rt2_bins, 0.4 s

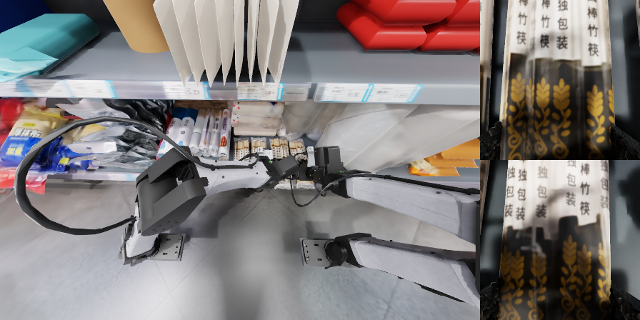R 308 -268 189, 55 1 -83, 2 -100 0, 68. L 302 -76 190, 57 2 -82, 0 -100 -2, 68. Camera 36 5 740, 50 2 -87, 3 -100 0

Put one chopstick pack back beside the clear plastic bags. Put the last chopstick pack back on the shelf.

0 128 128 127 129 129 130 29 129 129 128 128 129 128 42
